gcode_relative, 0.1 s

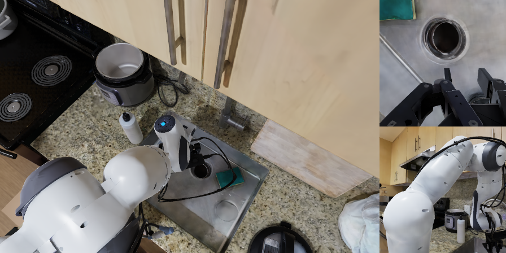R 597 -5 128, 17 -16 -97, -79 57 -23, 40. Camera 328 -242 1135, 34 29 -89, 65 -76 0

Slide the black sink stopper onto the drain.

G91 G1 X3.0 Y12.7 Z-5.3 A1.2 B0.8 C1.3 S39.6
